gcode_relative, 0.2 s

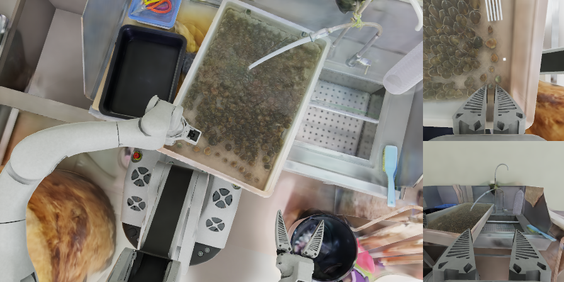R 335 -410 254, 92 3 -38, 2 -100 -2, 119. L 490 36 116, -6 1 -100, -99 15 6, 21. Camera 374 -127 1400, 10 3 -99, 25 -97 0

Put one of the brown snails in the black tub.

T1 G91 G1 X0.0 Y0.0 Z0.0 A0.0 B0.0 C0.0 S118.9
T2 G91 G1 X0.6 Y-0.2 Z-1.1 A0.0 B0.0 C0.0 S22.2
